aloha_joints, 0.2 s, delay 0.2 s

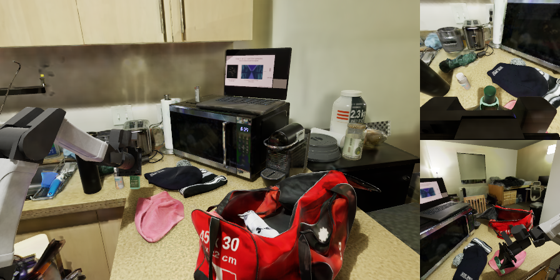R joints 33 123 80 12 -15 -9, 459 338 114, 56 66 -49, 76 -65 0, 36. Camera 115 -529 561, 61 72 -34, 75 -65 -4
[0.571, 2.150, 1.403, 0.209, -0.256, -0.152, 0.49]

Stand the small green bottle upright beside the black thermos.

[0.684, 2.132, 1.256, 0.508, -0.161, -0.054, 0.00]
